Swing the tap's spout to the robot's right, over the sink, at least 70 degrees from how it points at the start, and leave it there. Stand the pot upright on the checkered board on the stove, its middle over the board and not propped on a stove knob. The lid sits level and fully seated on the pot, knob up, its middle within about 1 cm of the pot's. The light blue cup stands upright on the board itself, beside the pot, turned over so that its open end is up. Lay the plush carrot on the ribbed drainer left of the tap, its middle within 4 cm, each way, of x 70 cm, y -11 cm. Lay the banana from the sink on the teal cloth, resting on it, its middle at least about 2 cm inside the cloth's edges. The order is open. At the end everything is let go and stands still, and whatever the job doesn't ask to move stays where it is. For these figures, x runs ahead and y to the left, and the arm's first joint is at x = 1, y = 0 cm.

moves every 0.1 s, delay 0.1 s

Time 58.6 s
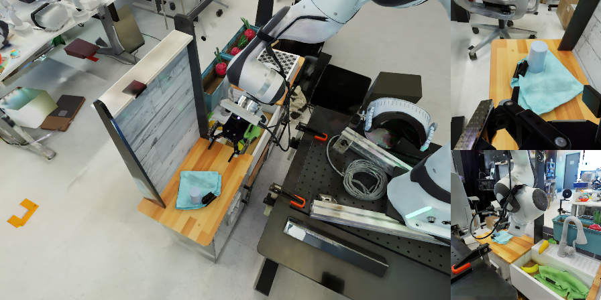C556 R492686366447553434419490557077e583551383

R473529454495509492500
R478525469497505494500
R487517484499504495500
R495510494499503496500
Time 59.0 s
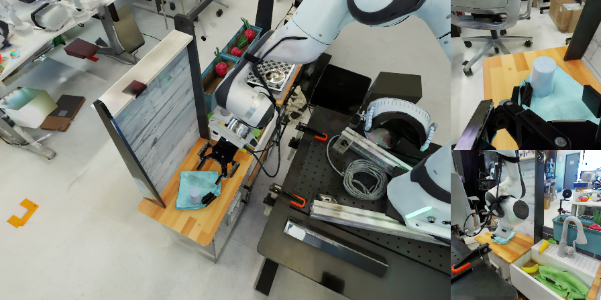C556 R482694351443551435423497564077e577559381

R501505498500503496500
R504502498500502496500
R506501497500502495500
R507501495500501495500
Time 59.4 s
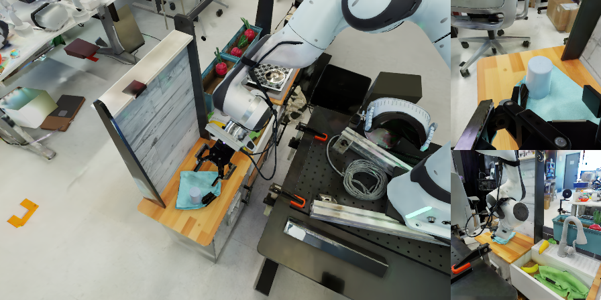C556 R480695352442551436424497565077e576561380

R507501494500501496500
R507500494
R507499495
R505498498
